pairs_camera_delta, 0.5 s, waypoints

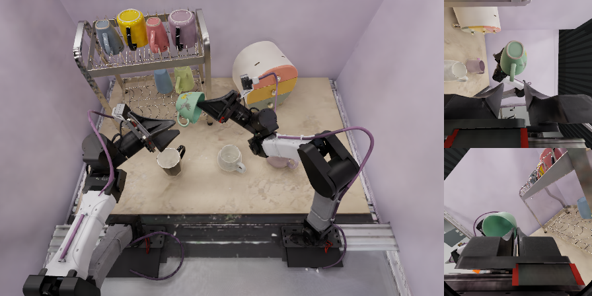R -60 -138 696, -83 -52 -20, 1 -37 93, 6. L -141 -59 634, 73 -63 26, -4 -43 -90, 48. Camera 858, 1 -49 -87

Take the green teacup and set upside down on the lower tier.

R: position x=-1 y=+1 z=+5 rotation rx=-0.7 ry=+0.7 rz=-0.4 grip=-6 | L: position x=+0 y=+0 z=+0 rotation rx=+0.1 ry=+0.0 rz=+0.0 grip=-1
